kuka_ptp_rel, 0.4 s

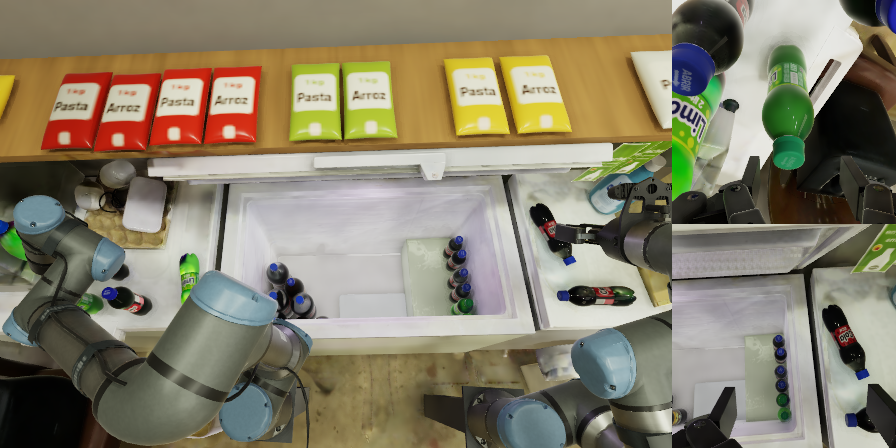R joints -72 -53 -113 -75 81 14, 373 -363 928, 50 0 -87, 2 -100 2, 87. L joints -25 -92 -111 -47 113 132, 256 798 750, -22 44 -87, -89 -45 0, 56. Camera 66 84 1634, 39 5 -92, 5 -100 -3

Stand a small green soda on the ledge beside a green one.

L: PTP_REL {A1 0.51, A2 -0.92, A3 -0.46, A4 2.85, A5 0.10, A6 2.07}
L: GRIP(55.6)
